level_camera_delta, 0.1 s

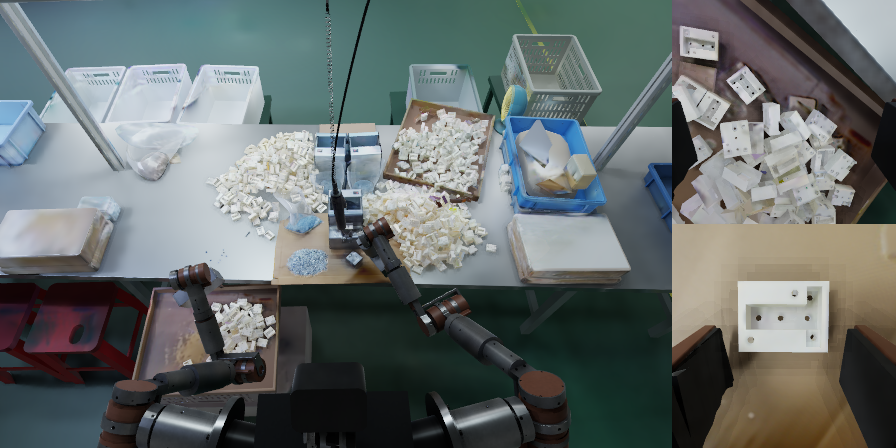R 139 1289 699, 28 94 20, 56 1 -83, 47. L -465 1270 584, 1 95 31, 78 -20 59, 72. Camera 1311, -2 83 56, 100 2 0

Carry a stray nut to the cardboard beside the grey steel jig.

R500500500500500500503 L501502499500500500500
